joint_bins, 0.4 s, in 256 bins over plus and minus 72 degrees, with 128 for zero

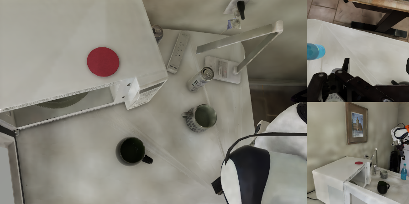R joints -5 -10 -11 -121 -10 92 -25, 386 -161 352, -37 -6 -93, -19 98 2, 88. Camera 454 196 982, 24 -23 -94, -6 -97 23

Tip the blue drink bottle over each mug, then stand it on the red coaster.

131 151 130 133 107 133 113 255
